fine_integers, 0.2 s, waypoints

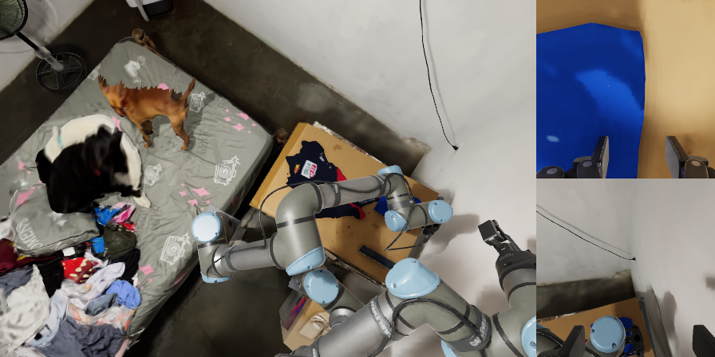R 310 -479 1013, 66 -24 -71, -34 -94 1, 88. L 394 -450 462, 0 0 -100, -99 13 0, 51. Camera 65 10 1635, 20 10 -98, 44 -90 0
30969,-47902,101264,27454,-4756,11272,8759,39449,-44985,46203,-20765,23565,-77,5067

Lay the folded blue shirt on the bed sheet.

30934,-47885,101202,27497,-4657,11195,8760,39361,-45004,45984,-20767,23561,-42,5111
